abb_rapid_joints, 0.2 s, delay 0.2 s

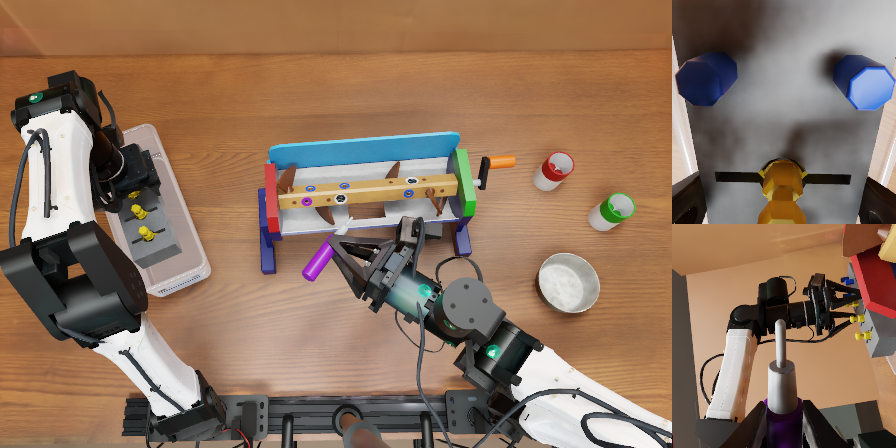R joints 50 54 25 27 -5 100, 217 30 294, 57 82 0, -15 10 -98, 18. L joints 20 118 105 -80 0 -6, 361 377 141, -6 -2 -100, 41 -91 0, 72. Camera 29 40 917, 33 -1 -94, -2 -100 1
T_ROB_R: MoveAbsJ [49.9,54.3,25.4,27.2,-5.4,100.3], vmax, fine, tool0;
T_ROB_R: g_MoveTo 18.3;
T_ROB_L: MoveAbsJ [19.6,117.5,104.6,-80.0,0.2,-6.1], vmax, fine, tool0;
T_ROB_L: g_MoveTo 72.0;

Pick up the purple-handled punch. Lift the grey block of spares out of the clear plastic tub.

T_ROB_R: g_MoveTo 3.7;
T_ROB_L: MoveAbsJ [24.8,104.9,99.2,-82.9,0.6,-10.2], vmax, fine, tool0;
T_ROB_L: g_MoveTo 57.6;
